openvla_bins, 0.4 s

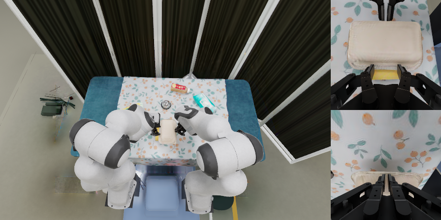R 83 140 1220, -49 39 78, -3 89 -46, 8. L -49 142 1228, 42 46 79, -2 87 -49, 50. Camera 1237, 2 -47 -88

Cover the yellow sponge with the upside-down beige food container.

105 131 133 128 126 124 24 106 132 132 128 128 127 150
